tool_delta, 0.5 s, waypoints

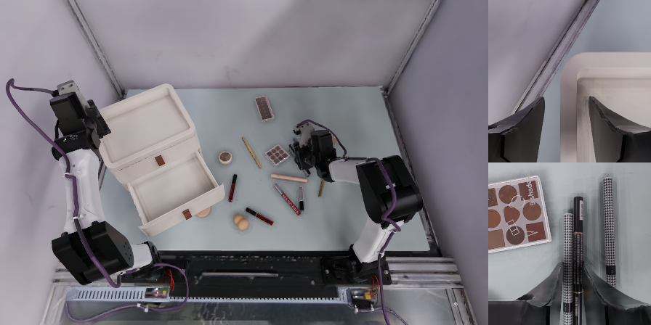R 181 930 573, -33 64 69, 90 0 44, 18. L -462 679 529, -43 51 74, 87 0 50, 44. Camera 949, -2 86 51, 100 2 0

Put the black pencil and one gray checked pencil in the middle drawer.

R531499472501499501482 L500500500500500499500
